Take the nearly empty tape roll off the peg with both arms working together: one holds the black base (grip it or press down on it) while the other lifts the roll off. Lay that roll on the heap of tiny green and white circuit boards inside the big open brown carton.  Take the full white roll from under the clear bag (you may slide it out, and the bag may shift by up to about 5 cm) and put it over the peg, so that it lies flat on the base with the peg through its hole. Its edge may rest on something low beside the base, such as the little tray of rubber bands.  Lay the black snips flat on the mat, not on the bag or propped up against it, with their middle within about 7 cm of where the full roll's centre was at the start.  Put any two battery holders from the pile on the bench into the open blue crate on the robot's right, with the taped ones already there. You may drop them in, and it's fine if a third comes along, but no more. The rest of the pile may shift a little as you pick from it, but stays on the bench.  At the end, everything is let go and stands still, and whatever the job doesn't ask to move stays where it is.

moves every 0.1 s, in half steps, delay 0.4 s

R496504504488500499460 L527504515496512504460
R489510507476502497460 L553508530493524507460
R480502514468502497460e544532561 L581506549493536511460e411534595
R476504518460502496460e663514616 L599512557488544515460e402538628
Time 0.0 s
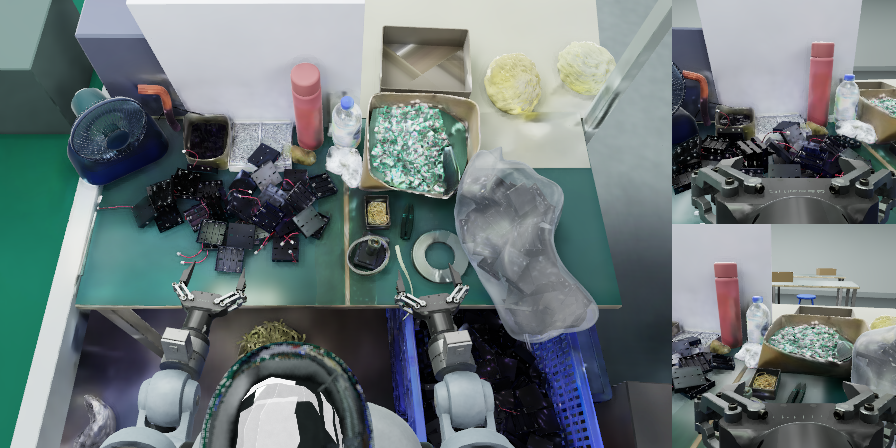C565 R548772355487528595599500513103e562749194 L443771356516528595599499484104e423750196

R472500521458498494462 L604510563488548515460
R472510517453496489475e770414760 L604510565488546515460
R477528510443500486489e707400787 L602514563486546515466
R487538509434504481500e640400794 L602516561486546515479
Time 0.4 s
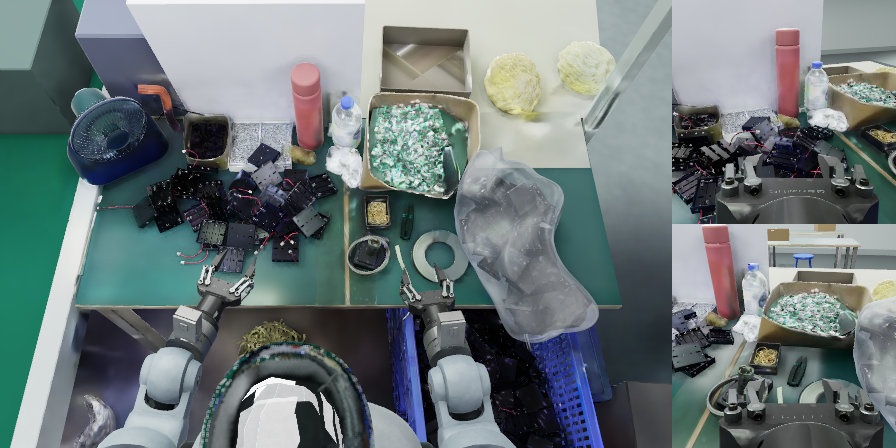C565 R546777356490551585600503509050e574750207 L459774363536537585591504460050e412755212

R494556515437522483500e541458758 L597526555488546517493e467480680
R495566528445538484500e463506717 L597536549488546517500e482466673
R490574535455546489500e442506685 L594550540486546517500
R480574538468544497500e481440681 L593558534486546517500
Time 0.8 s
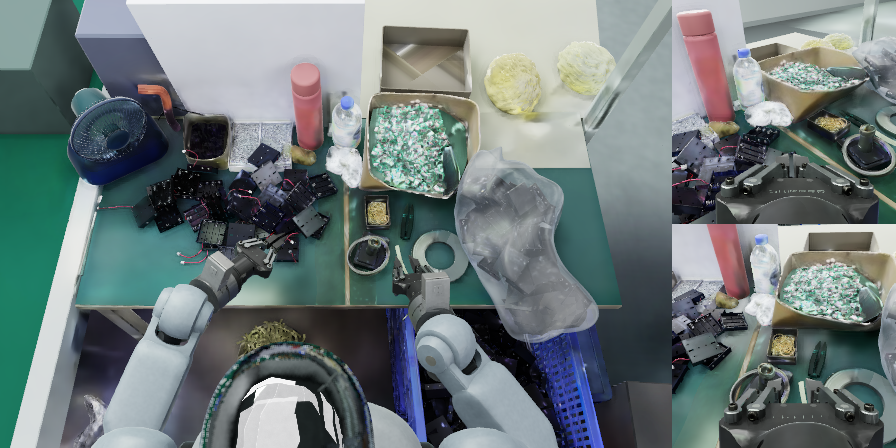C565 R536777360487569572599508510026e601746241 L482777375558550564571507430000e401758246

R495560532480534498500 L592566526486544517500
R513542530488526495500 L590572522486544517500
R506522517494514497500 L573564516487536513500
R501506508 L551554515489526511500
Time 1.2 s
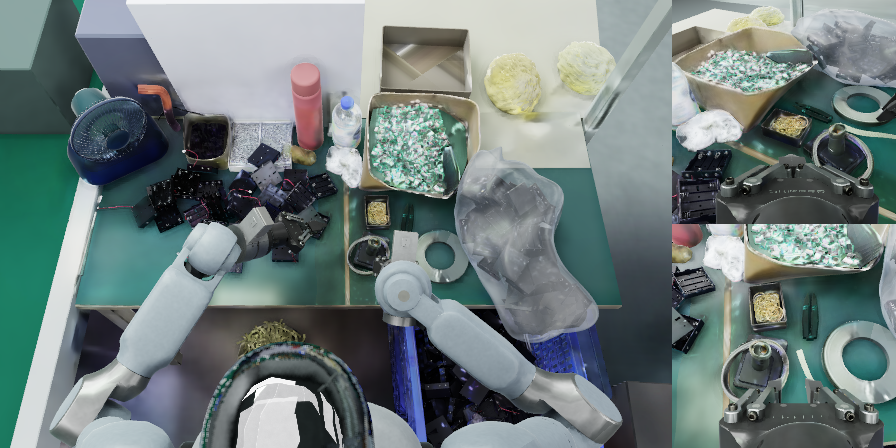C565 R532792363506589546598503480026e601741276 L503785382570562536541506409000e402752279

Re508478515 L521534512495512508500
Re508478515 L503512506
R506498505 L496504502
hold
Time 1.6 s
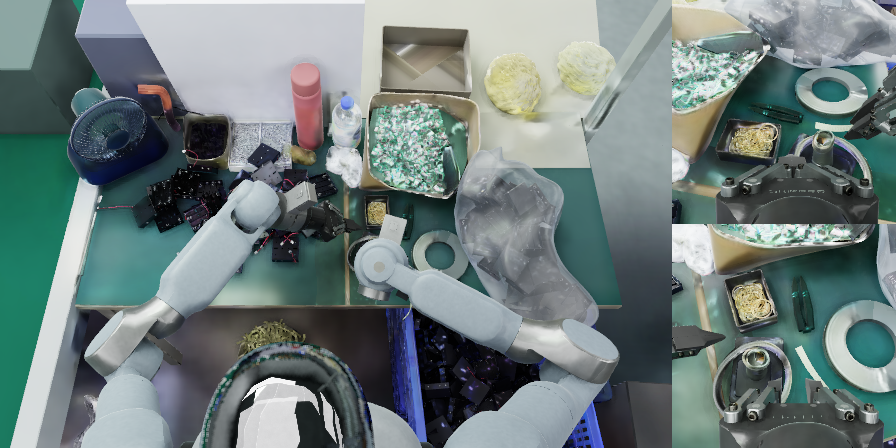C565 R533797367513591540595500469026e601732292 L520797384571570510514500401000e412745301

hold
hold
hold
hold
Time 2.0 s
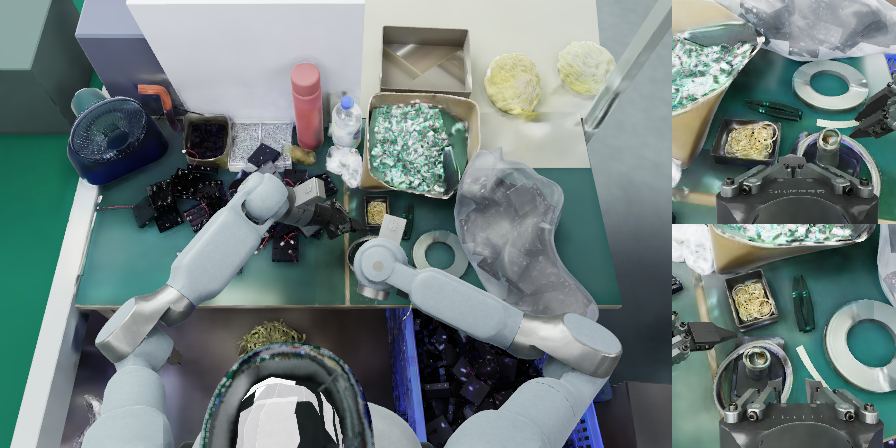C565 R533798367513591540595500469026e601730293 L521798385570571509513500401000e416744304

hold
hold
R500510502 L498512500
R497518506 L498522500
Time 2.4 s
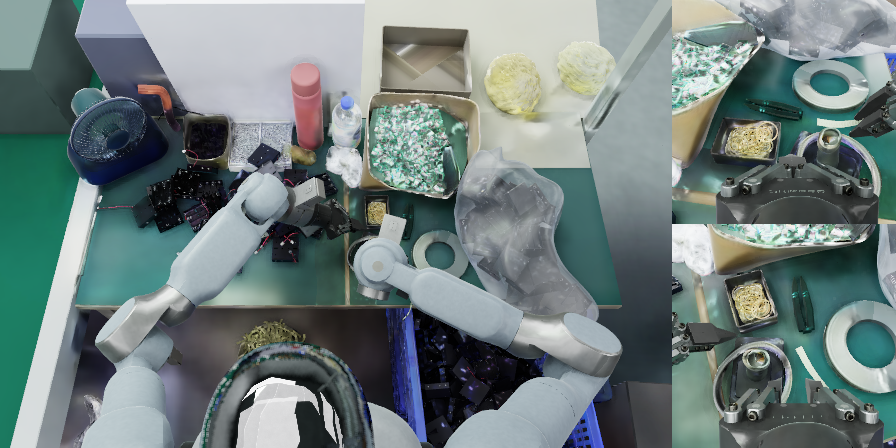C565 R533798367513591540595500469026e601730293 L520798385570571509513500401000e416744304

R498514504 L498522498
R496514500e504478517 L502516498
R496516500e506474519 L504514500
R504510502 L504512498
R502508502 L502512498
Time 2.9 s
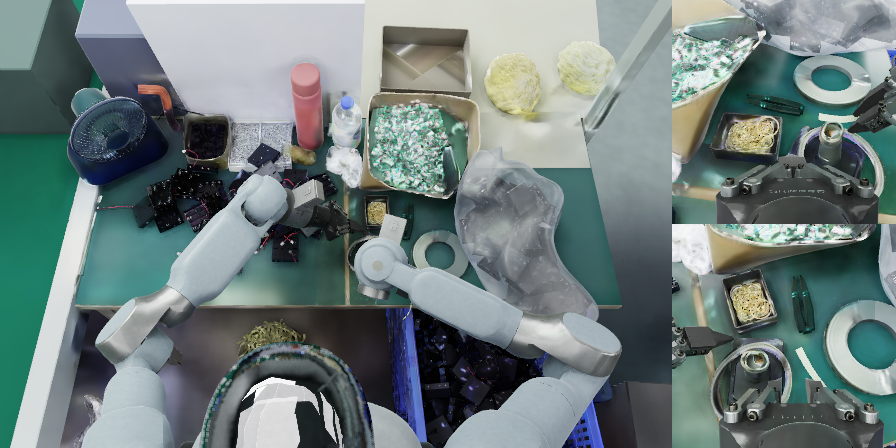C565 R533800368514591540595500468026e601729294 L520801385570571509513500401000e416744304

R500508502 L504514498
R500508500e504478515 L502516498
R498508498e504474519 L502508498e497492506
R502502502 L500508496e495492508
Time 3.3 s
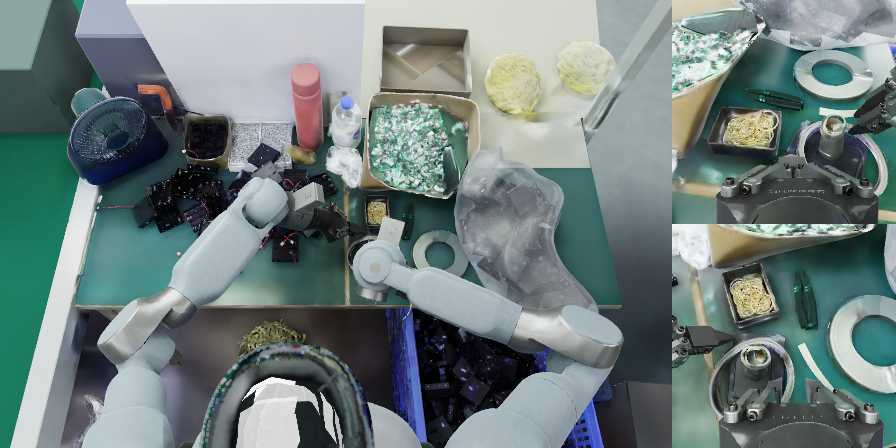C565 R533802368513591540595500468026e602726296 L520804385570571509513500401000e416744304

R500502502500500500475 L496508498
R500504500500500500475 L496508498
R498502500500500500485e503484510 L496508498
R498500500500500500493e503484510 L496508498
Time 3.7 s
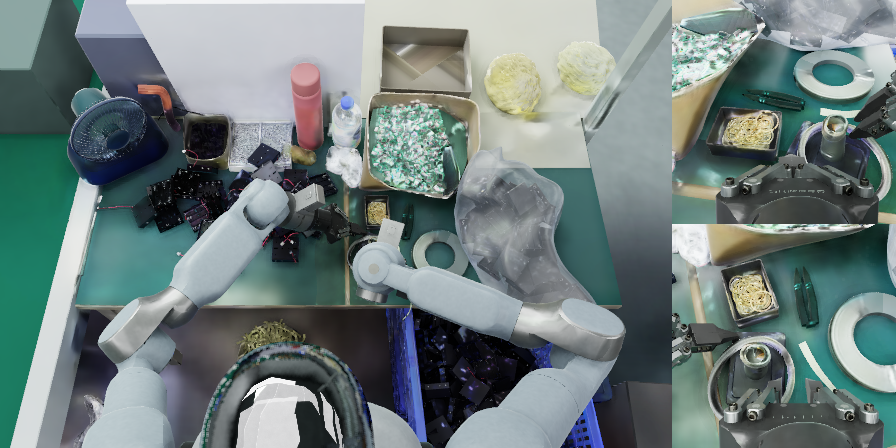C565 R533804368513591540595500468026e602724298 L521804385571570510513500401000e416744304

R498500500500498500493 L496508498
R500500500500498500493 L496508498
L496508498
L496508498
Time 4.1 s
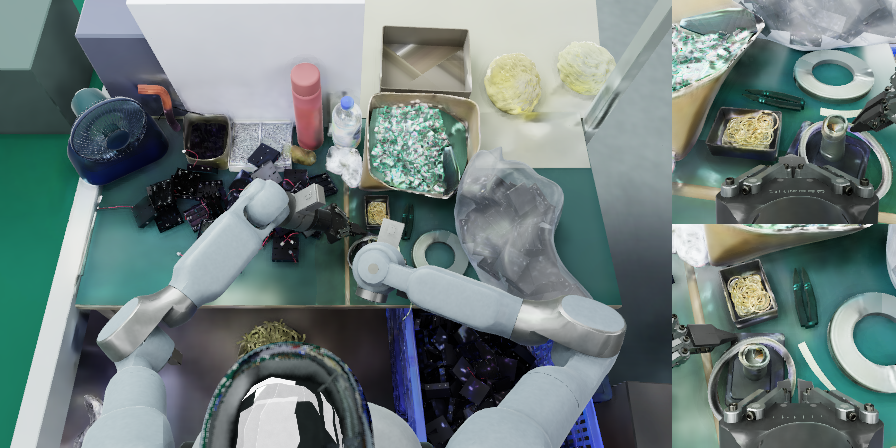C565 R533804368513591540595500468008e602723299 L521804385571570510513500401000e416744304

L496508498
L496508498
L496508498
L496508498
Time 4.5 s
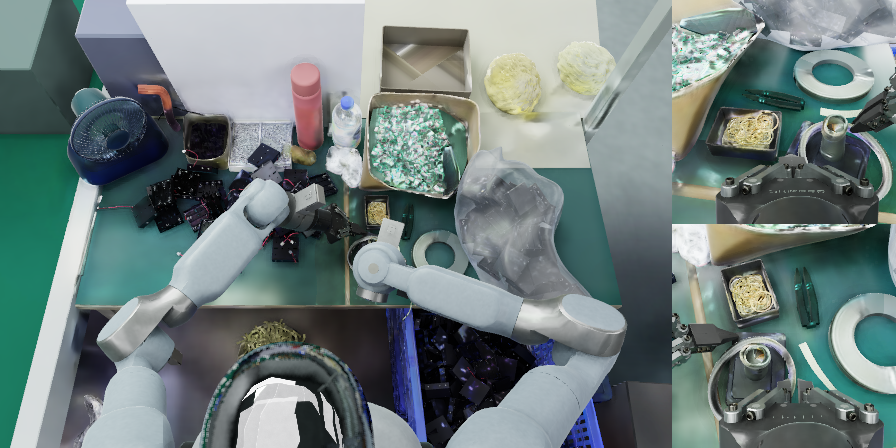C565 R533804368513591540595500469008e603722299 L521804385571570510513500401000e416744304

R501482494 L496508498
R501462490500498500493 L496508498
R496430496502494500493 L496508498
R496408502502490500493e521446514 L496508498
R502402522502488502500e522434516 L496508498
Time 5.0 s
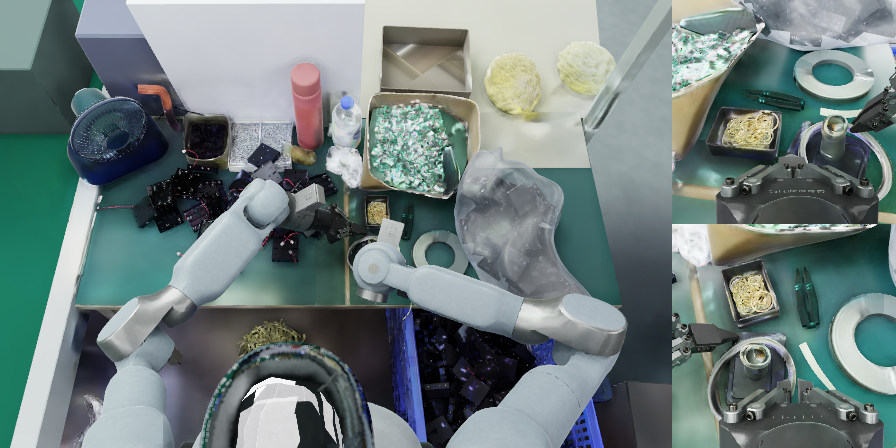C565 R533803367514591540595499469008e603720299 L521804385571570510513500401000e416744304

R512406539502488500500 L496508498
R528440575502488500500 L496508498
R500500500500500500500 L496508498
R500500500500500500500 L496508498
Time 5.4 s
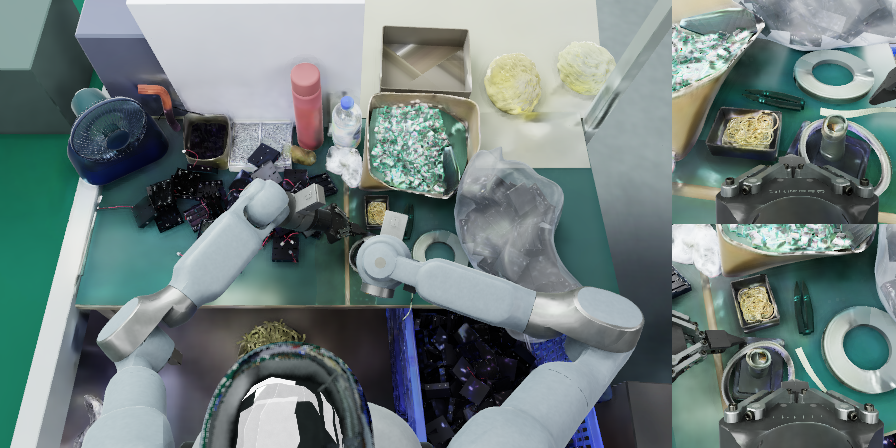C565 R534788367511591540597500475000e606714300 L521804385571570510513500401000e416744304

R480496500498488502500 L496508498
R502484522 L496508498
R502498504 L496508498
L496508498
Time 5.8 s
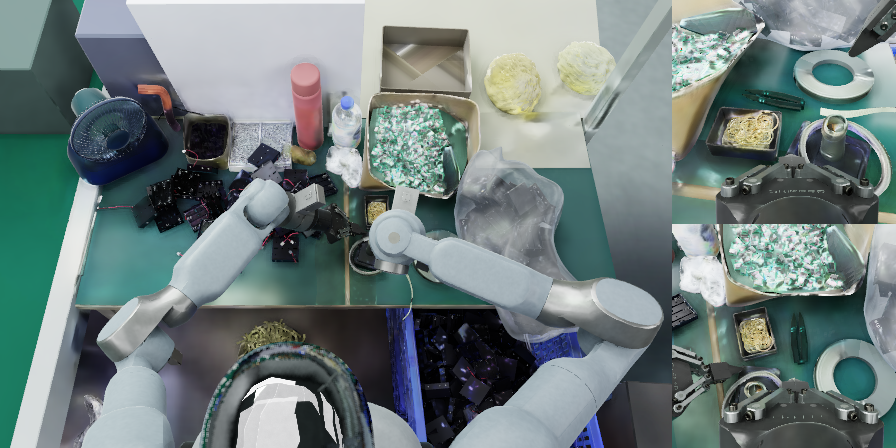C565 R534783371508592539598500480000e609708301 L521804385571570510513500401000e416744304

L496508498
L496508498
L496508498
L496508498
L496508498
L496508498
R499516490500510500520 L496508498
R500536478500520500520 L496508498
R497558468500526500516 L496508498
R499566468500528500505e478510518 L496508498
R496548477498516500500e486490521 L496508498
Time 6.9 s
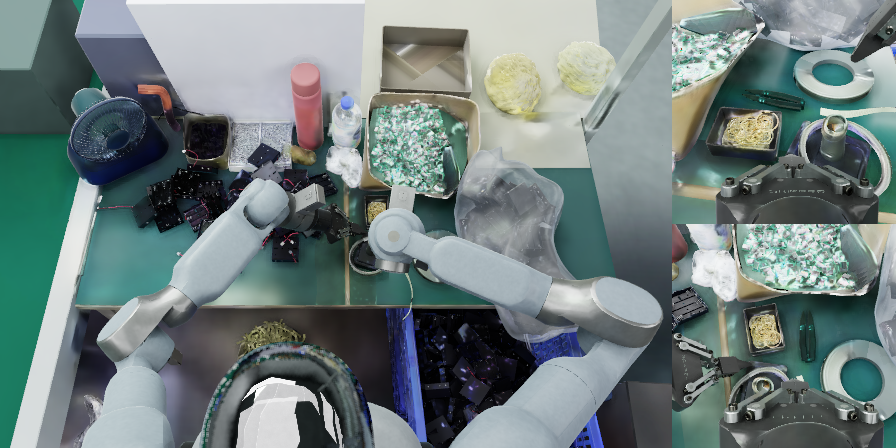C565 R535781373509591541597500477003e608709302 L521804385571570510513500401000e416744304

R500536496 L496508498
R498536504 L496508498
R498542498 L496508498
R498530496e493486513 L496508498
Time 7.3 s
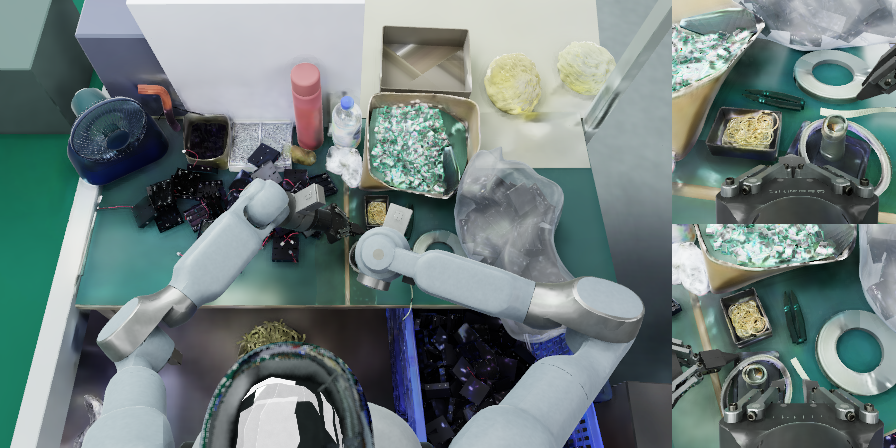C565 R535792368516591539592500461019e605712303 L521804385571570510513500401000e416744304

R500524498e494478517 L496508498
R500518502 L496508498
R498518500 L496508498
R498516498 L496508498
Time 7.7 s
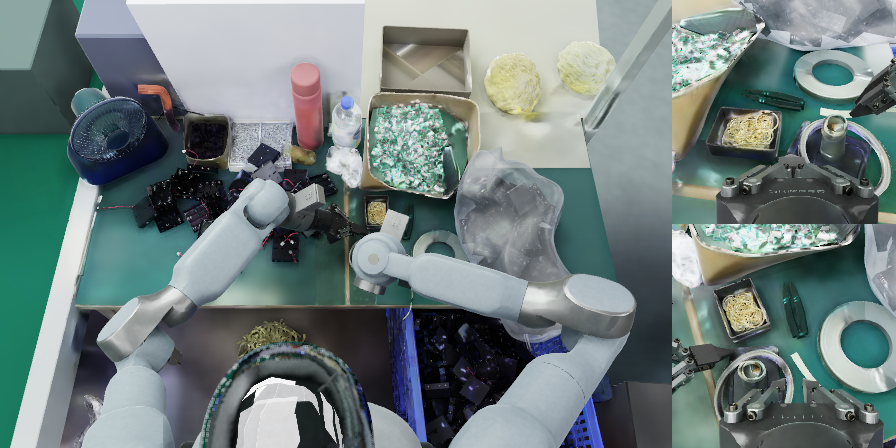C565 R535799368516591539592501461019e603712305 L521804385571570510513500401000e416744304

R500516498e495486512 L496508498
R498518498e492482515 L496508498
R500512500 L496508498
R500508498 L496508498
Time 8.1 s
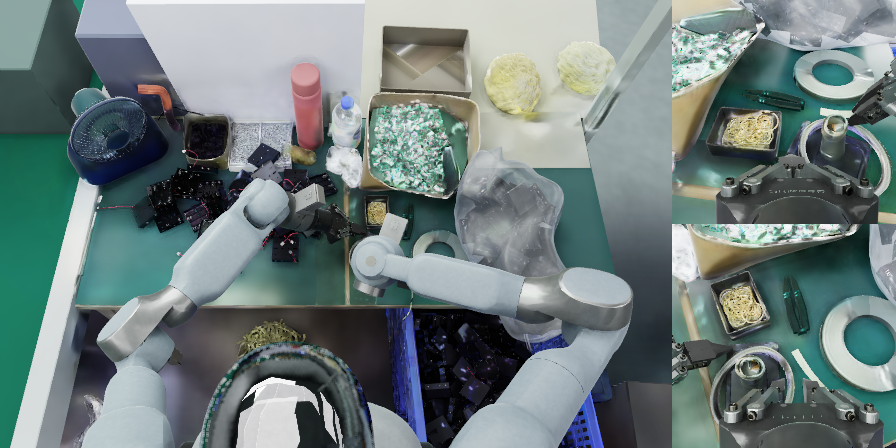C565 R535801369516591539592500461019e602710307 L521804385571570510513500401000e416744304

R500508498 L496508498
R498508498500500500481e495484512 L496508498
R498506496500500500481e495480513 L496508498
R500500500500500500489 L496508498
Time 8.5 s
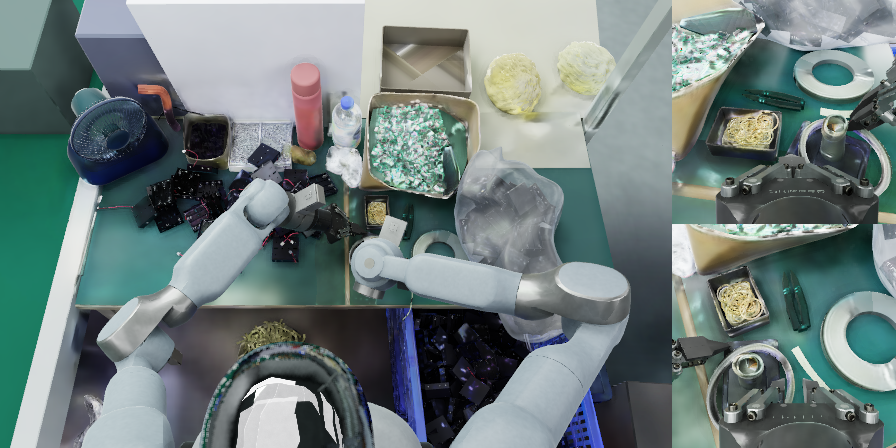C565 R535804369516591539592500461019e602708309 L521804385571570510513500401000e416744304

R498502498498500500493 L496508498
R498502498500500500493 L496508498
R498502498500500500493 L496508498
L496508498
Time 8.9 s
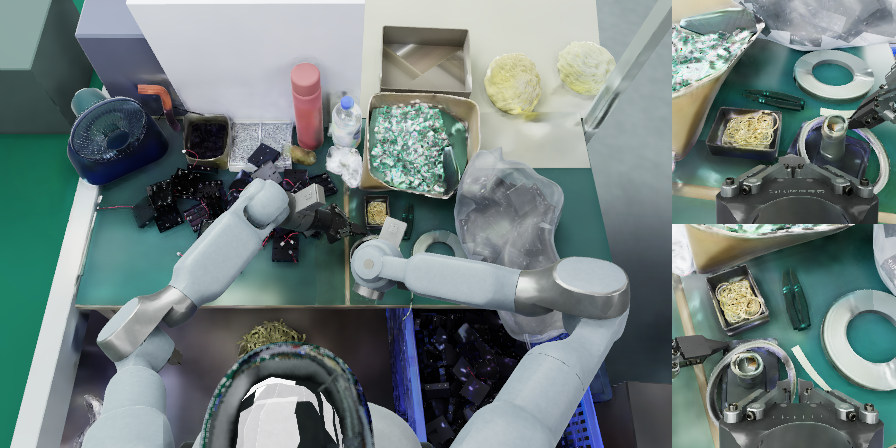C565 R535804369516591539592500461008e601706310 L521804385571570510513500401000e416744304

L496508498
L496508498
L496508498
L496508498
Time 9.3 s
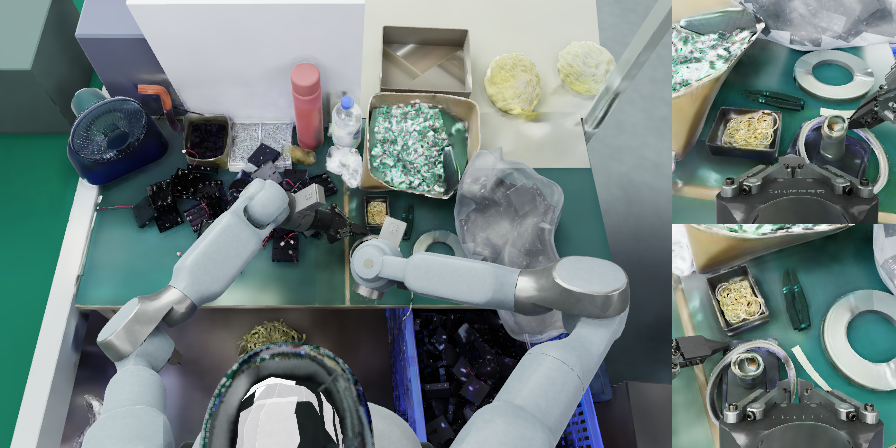C565 R535805369516591539592500461008e601705310 L521804385571570510513500401000e416744304

R498480496500498500493 L496508498
R499460494500496500493 L496508498
R502430500500494500493 L496508498
R502412504502492500493 L496508498
R504406519504490500493 L496508498
R509410525502490500493e521438496 L496508498
R527438567502490500493e514446497 L496508498
R543466603502490500493 L496508498
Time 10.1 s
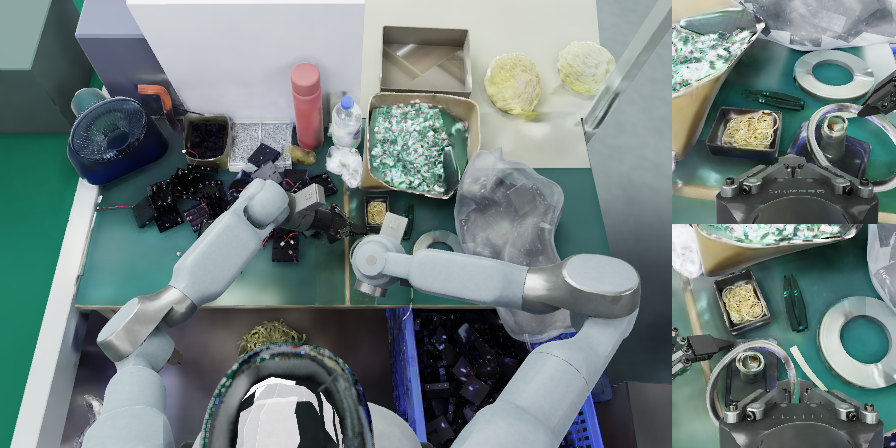C565 R534793367515591539594500465008e604700309 L521804385571570510513500401000e416744304

R562488617500494498493 L496508498
R561490623502494500493 L496508498
R557492625502492500493 L496508498
R557492625502492498493 L496508498
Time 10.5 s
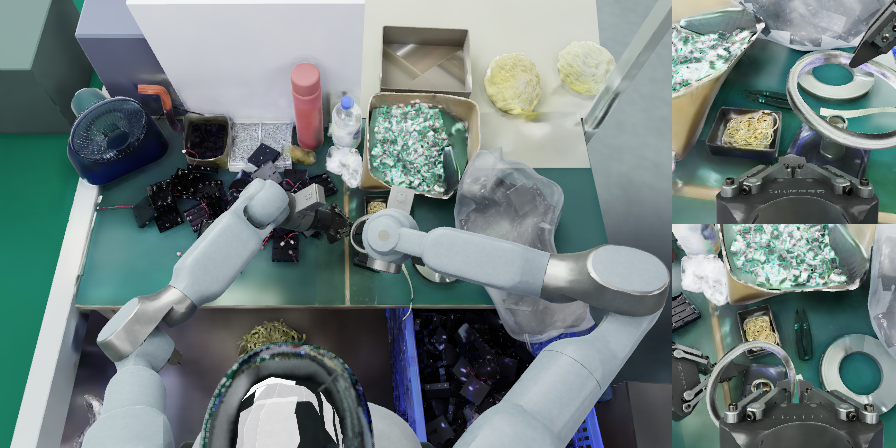C565 R538781378510591540597500475008e606691309 L521804385571570510513500401000e416744304

R559492625502494498493e473506523 L496508498
R561494623502494498493e467506527 L496508498
R558504617502494500493 L496508498
R559508611502494500493 L496508498
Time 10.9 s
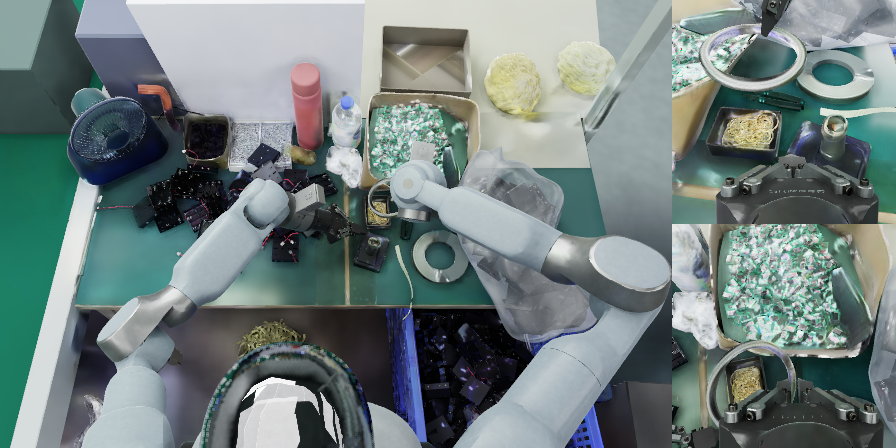C565 R547781402507591541599500483008e604689311 L521804385571570510513500401000e416744304

R549524588500496498493 L496508498
R539540565500498498493 L496508498
R522550539500496498493e457502526 L496508498
R521548526500498498493e461498522 L496508498
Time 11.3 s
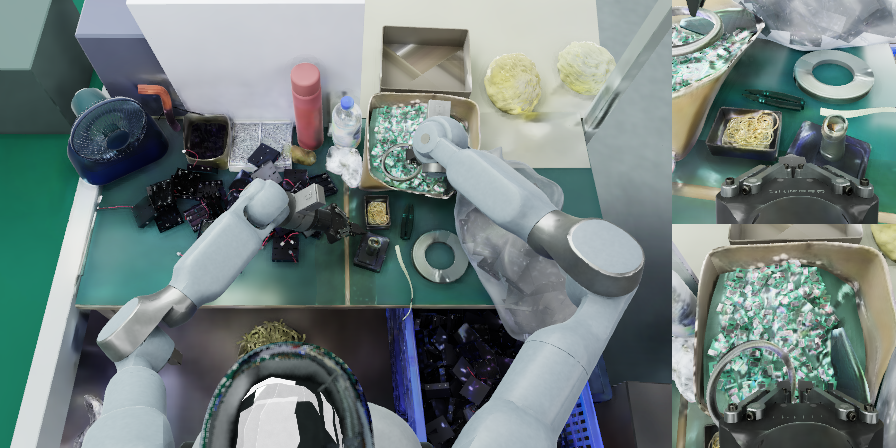C565 R556781426502591542600501491008e596690318 L521804385571570510513500401000e416744304

R516524518 L496508498
R513506511 L496508498
R508502505500500498517 L496508498
R504504502500500498517e491480507 L496508498
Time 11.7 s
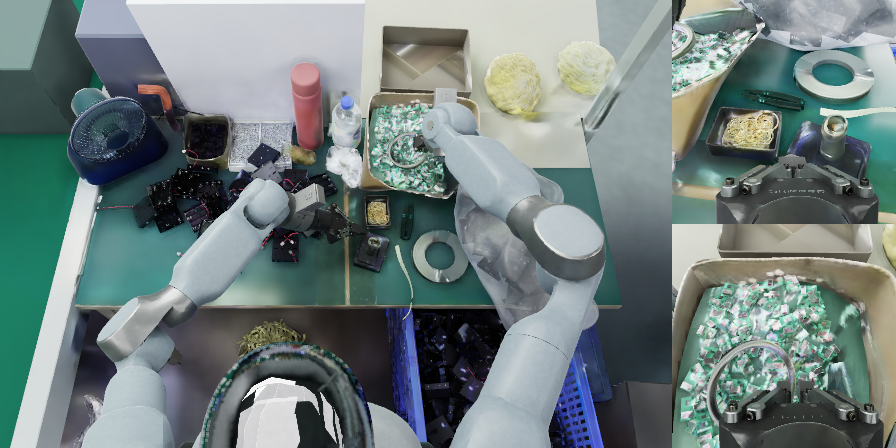C565 R559790435501591542600501495008e588692323 L521804385571570510513500401000e416744304

R504502500500500500513e491480507 L496508498
R508496505 L496508498
R506494505 L496508498
R504498502 L496508498
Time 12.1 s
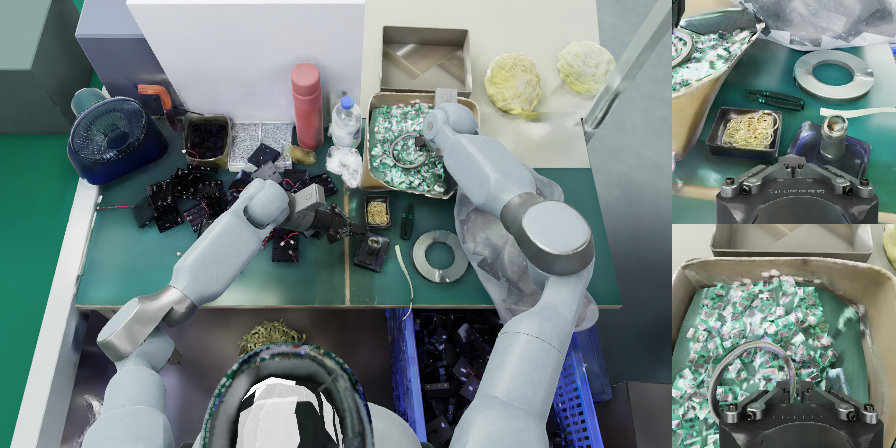C565 R560792436502591542600501494020e585691324 L521804385571570510513500401000e416744304

L496508498
L496508498
L496508498
L496508498
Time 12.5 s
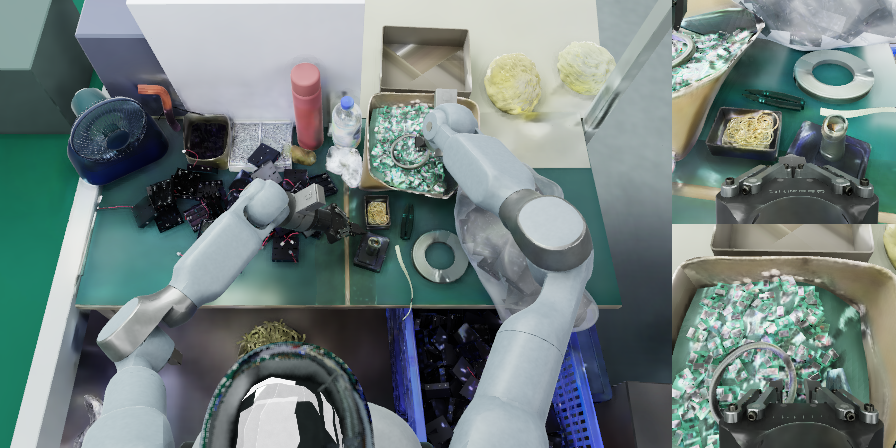C565 R560792436502591542600500495023e584689325 L521804385571570510513500401000e416744304

L496508498
L496508498
R500472496500496500500 L488482497500494500500
R499444492498492500500 L482454496500488498500
R496424463498486500531 L472414495505478492500
R487422434498480498531 L469386493507474491500
R481458399496478500521e568426451 L444396476507474489540
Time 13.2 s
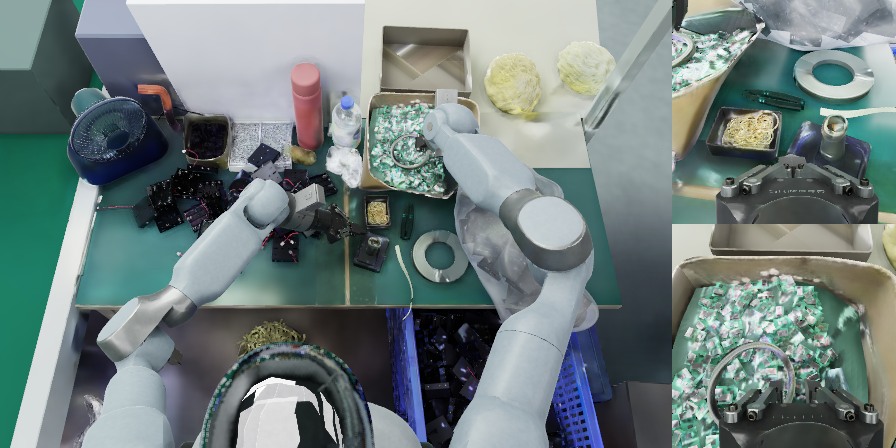C565 R561790436502591542600500496023e587687324 L519804385570571511515500401000e414744302

R470492380496478500506e564446446 L429406470509472489540
R472514366494480499500 L408436460507472491540
R470512368494480499500 L404448458509476495540
R469508372496480500500 L404460454507474493540
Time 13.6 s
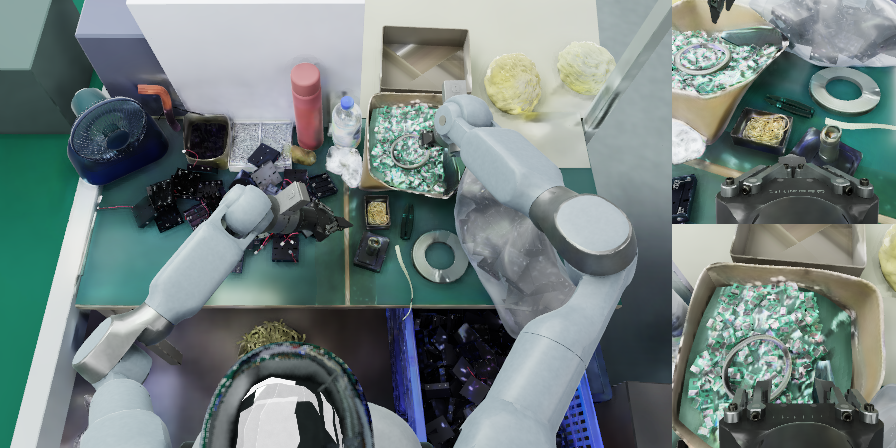C565 R560775425497591541600500506052e597677317 L510786384570567526534502406008e401744292

R471508372496480500500 L402460455507474491540
R473516372496480500500e540480448 L400466455507474491535e425450391
R477524375496480500500e533482453 L396472459507474493522e424426399
R484554390494478499500 L392480460505474492510
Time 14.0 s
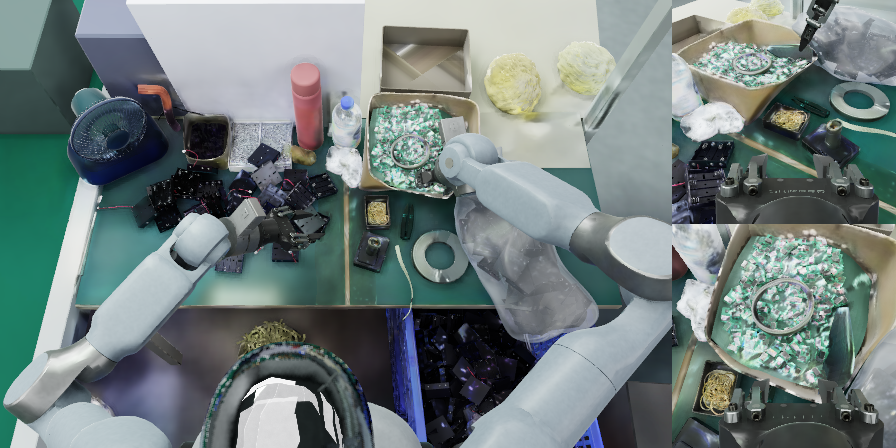C565 R556778400493592538598499519053e609670306 L488776377565562544554503416067e381738275

R490578406494480499500 L394484461505472492500
R499582432494486499500 L392488460505472494500
R503572454496488500500 L394488459505474492500e450360438
R502538482498494500500 L397494463503476494500e458348463
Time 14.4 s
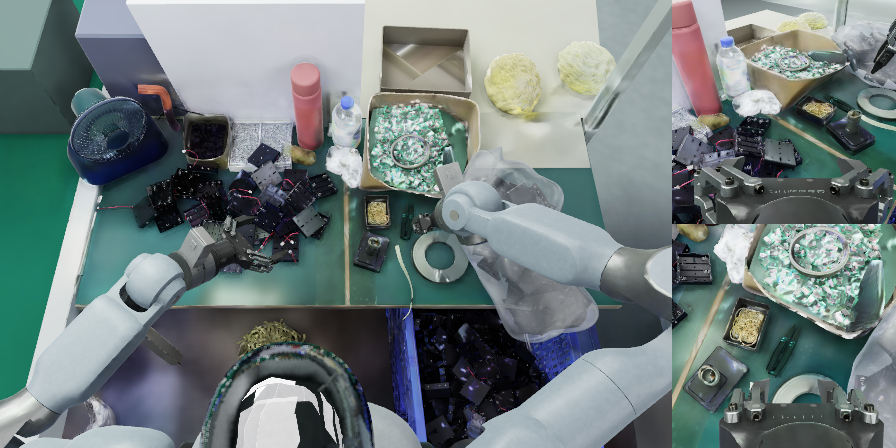C565 R553783377488593535594499533053e617669297 L465771370558555560570503429102e366725253

R503514492e489484513 L440502474500486498500
Re486474515 L440500474500486496500
L454494483503488494500
L448500480500486496500
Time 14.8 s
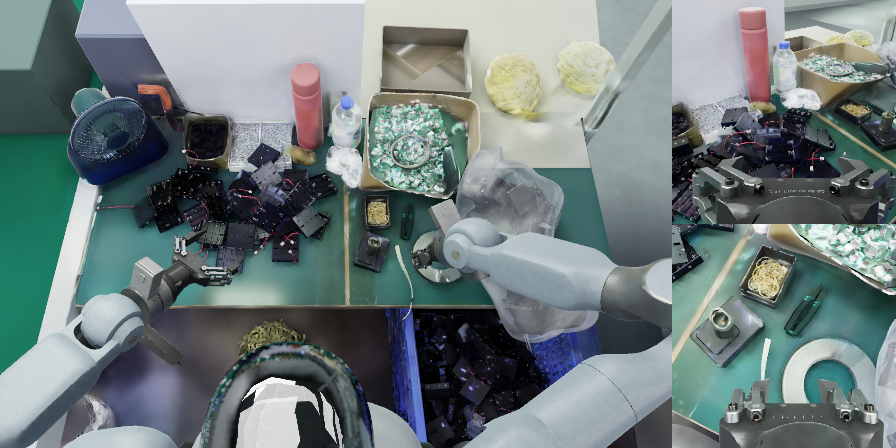C565 R553797367486594531591500540053e618672296 L441768363547550573584502445102e357704238

L442492482502484496500
Re491484507 L461494488502490496500
Re491484507 L490496497
L500494502
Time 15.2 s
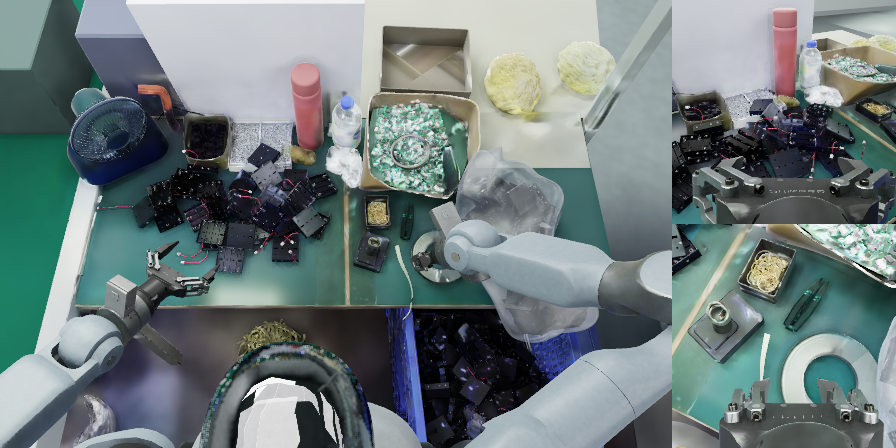C565 R553797367486594531591500540053e616669297 L431768359541548577588500453102e357697229

L500496502
hold
hold
hold
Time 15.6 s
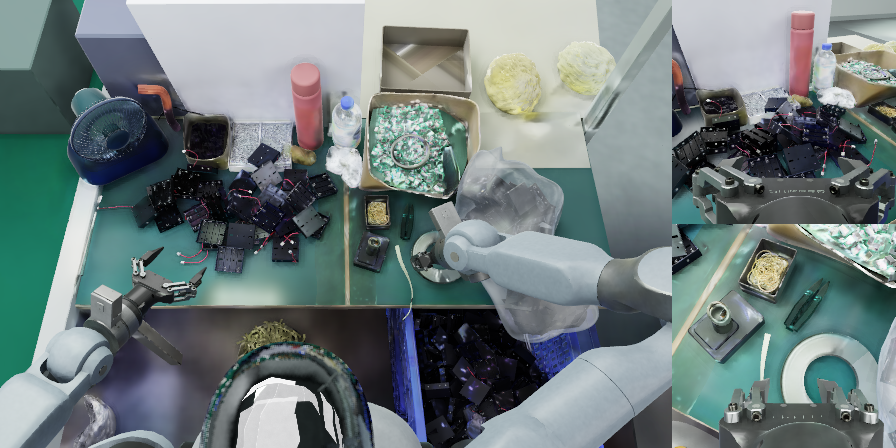C565 R553797367486594531591500541053e616668298 L426767358539547579590499456102e360700221

hold
hold
hold
R500518502
R502532504
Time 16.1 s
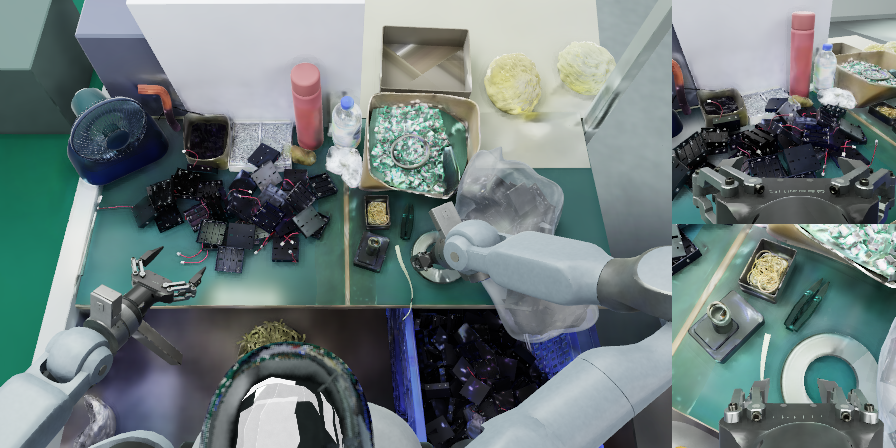C565 R553797367486594531591500540053e615669298 L426767358539547579590499457102e360700221

R506534503
R506528503
R502524502
R502520500
R504512500
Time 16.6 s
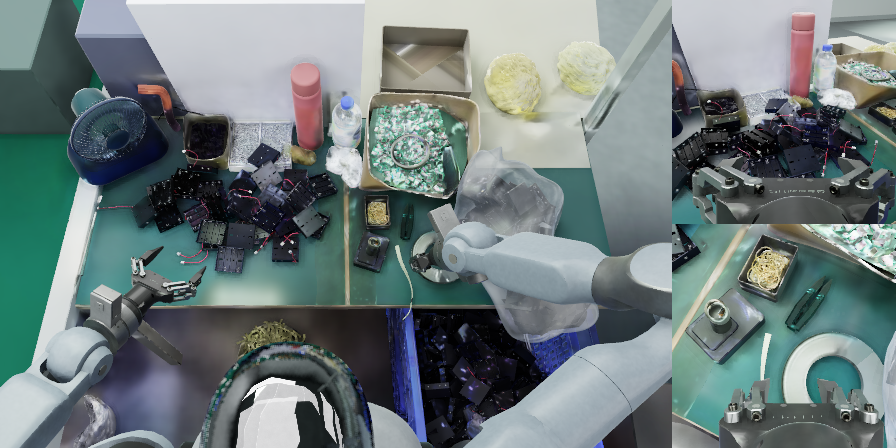C565 R553801367486594531591501540053e614670300 L426767358539547579590499457102e360700221

R504512500
R502516500e491498511
R502518500e489498513
R504512500
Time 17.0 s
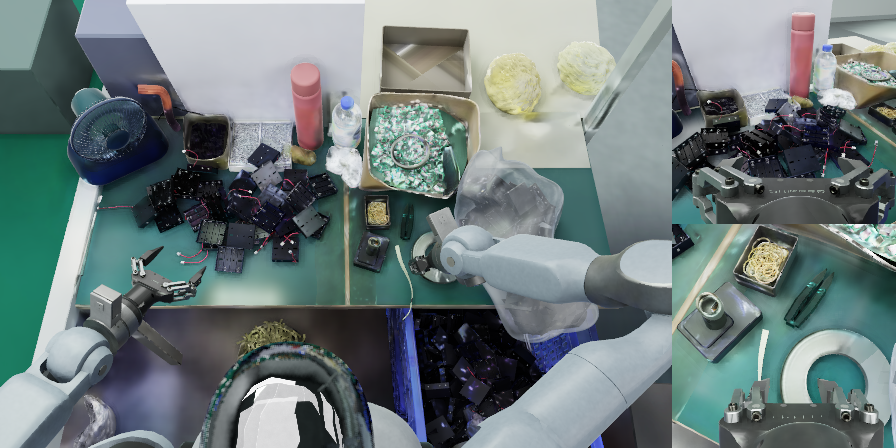C565 R553805368486594531591501540053e613672302 L426767358539547579590499457102e360700221

R504506502
R502506498500500500460
R502504500500500500460
R502504498500500500460
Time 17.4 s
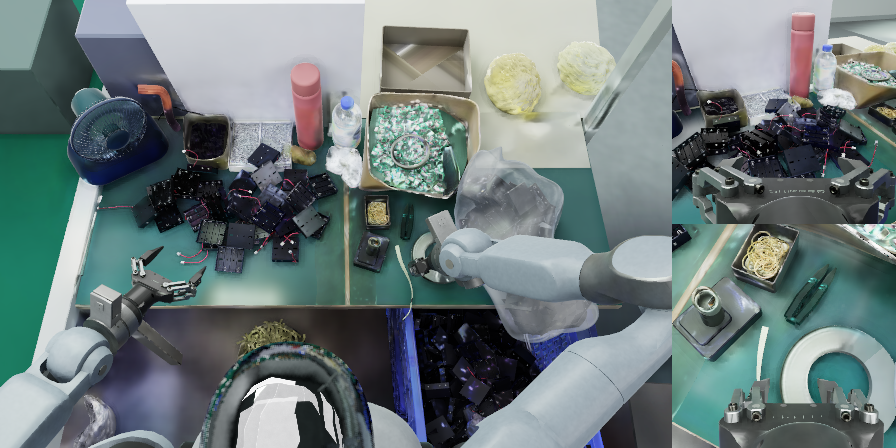C565 R553807368486594531591500541053e612672304 L426767358539547579590499457102e360700221

R502504500500500500470
R502504500500500500470
R502502500500500500470
R502502498
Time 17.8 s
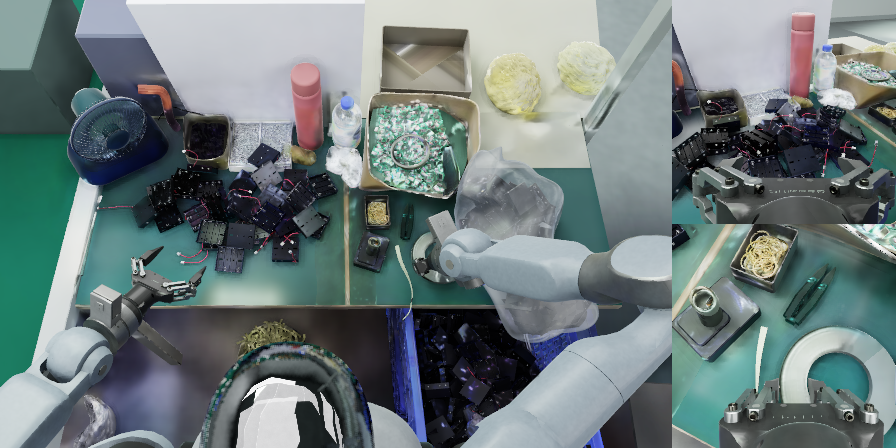C565 R553808368486594531591501540031e611672304 L426767358539547579590499457102e360700221

R502504498
R502504498
R502502498
R490496485
R477490469
R473454469
R480420482
R466400498
R450398501
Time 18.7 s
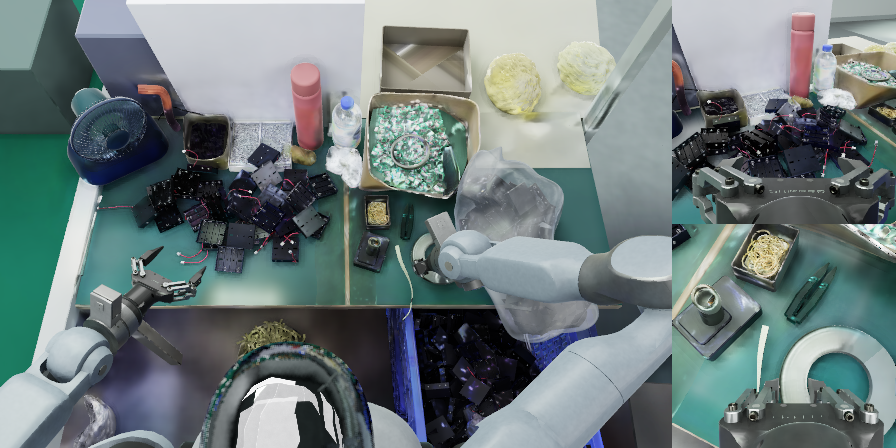C565 R551807365486594531592500540031e612671303 L426767358539547579590499457102e360700221

R414436513
R387478520
R377500521
R385504526
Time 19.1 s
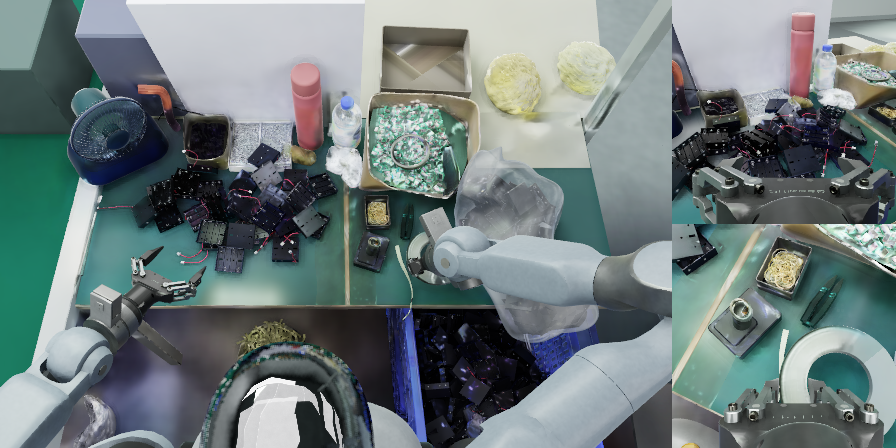C565 R545790363486594530592501539031e611665302 L426767358539547579590499457102e360700221

R407504522e438526556
R428502518e454526539
R465502510
R487498505
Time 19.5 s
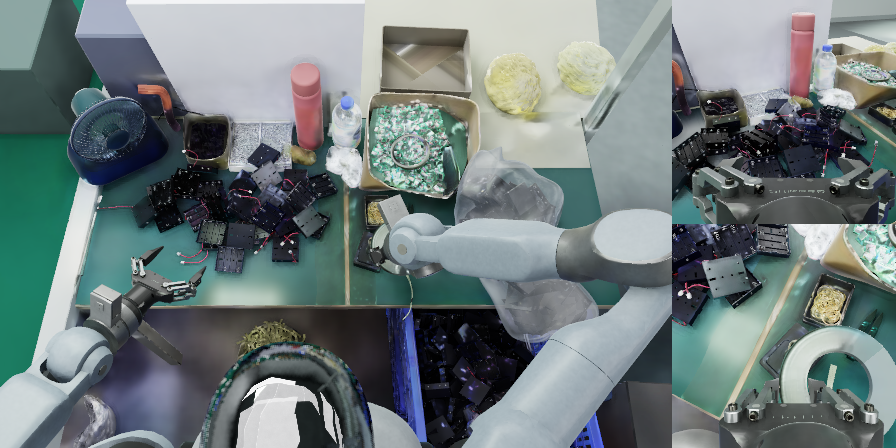C565 R521788367486594531592501540031e601664313 L426767358539547579590499457102e360700221

hold
hold
hold
R498522500
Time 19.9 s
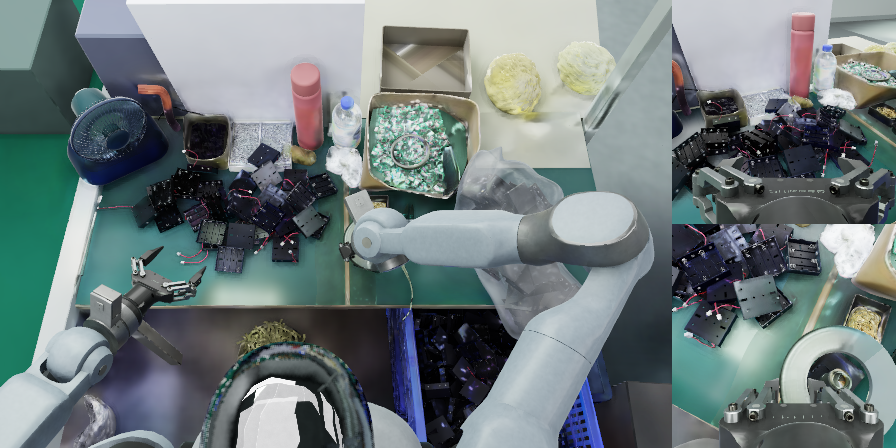C565 R512788369486594531591501541031e593668320 L426767358539547579590499457102e360700221

R496542500
R496536498
R496528498
R494526499
R494528495
R496522498
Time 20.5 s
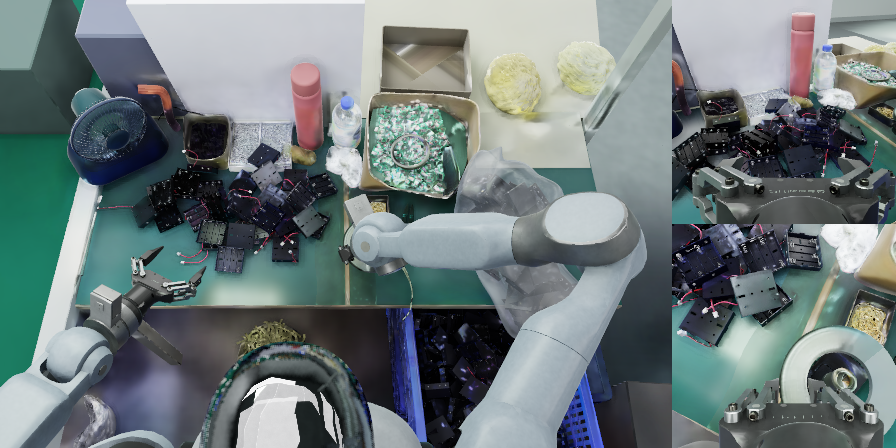C565 R512794369486594531592501540031e591671321 L426767358539547579590499457102e360700221

R498514498
R498512498
R498514500
R498516500e500520502
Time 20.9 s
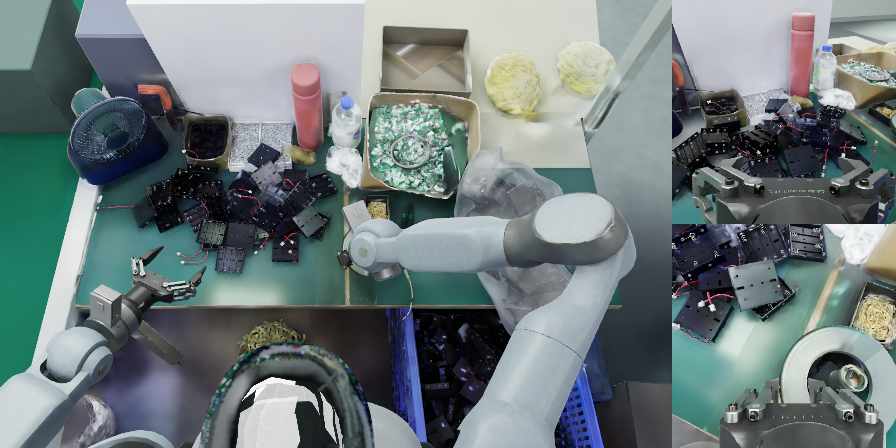C565 R511799369486594531592501540031e590673322 L426767358539547579590499457102e360700221

R498512500e502516500
R498506500
R500504502
R500502502502500498514
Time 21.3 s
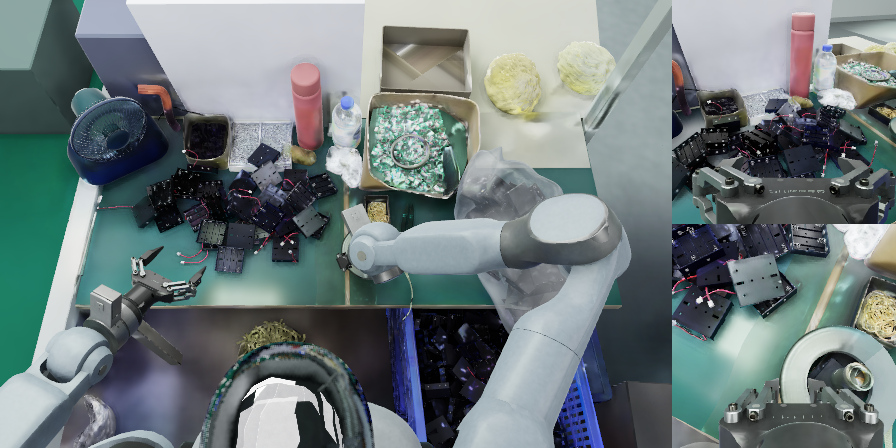C565 R511802368486594531591501540031e589675323 L426767358539547579590499457102e360700221

R500500502502500498513
R496500500500498500510
hold
hold
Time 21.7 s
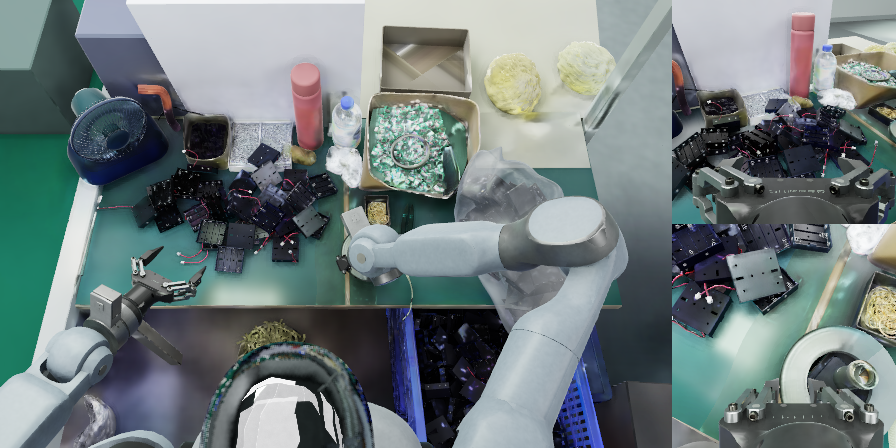C565 R511803368486594531592500540032e589677323 L426767358539547579590499457102e360700221

hold
hold
R500474500500508500500
R500448500500514500500
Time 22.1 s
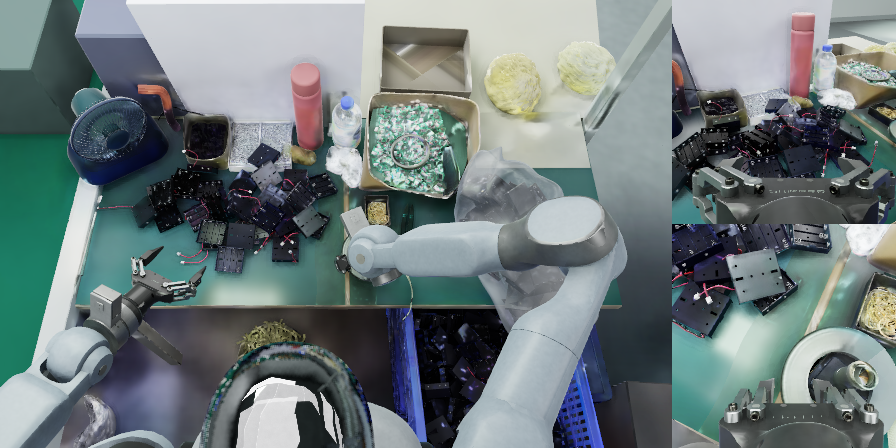C565 R510803368486594531591500541042e589676323 L426767358539547579590499457102e360700221

R501420506502522502500
R511410509502528502500
R543434527502530502500e541490472
R578462544500534500500e552508465
R603490549498536500500
R601496557500534502500
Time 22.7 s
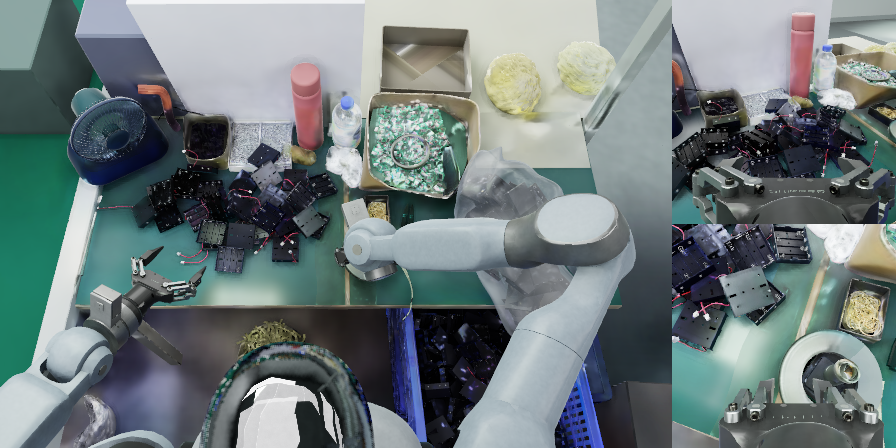C565 R512789369492594533597500525042e592673320 L426767358539547579590499457102e360700221

R601514555500536500500
R599528553500536500500e526538481
R569544535500530500500e515550492
R542552525500524500500
